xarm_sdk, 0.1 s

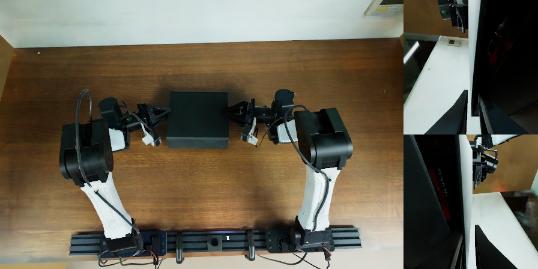R 400 -47 98, 12 99 -5, 14 3 99, 15. L 412 149 94, 32 -94 -8, -14 4 -99, 15. Camera 23 35 914, 35 0 -94, -3 -100 -1
right.set_servo_cartesian([399.7, -47.3, 97.6, 92.9, -7.5, 172.7])
right.set_gripper_position(129)
left.set_servo_cartesian([411.7, 149.0, 93.9, -94.8, -7.1, -160.5])
left.set_gripper_position(135)

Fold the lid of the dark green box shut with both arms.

right.set_servo_cartesian([404.8, -56.2, 96.5, 93.0, -7.9, 171.2])
right.set_gripper_position(123)
left.set_servo_cartesian([414.3, 158.1, 93.0, -94.8, -7.1, -159.2])
left.set_gripper_position(126)
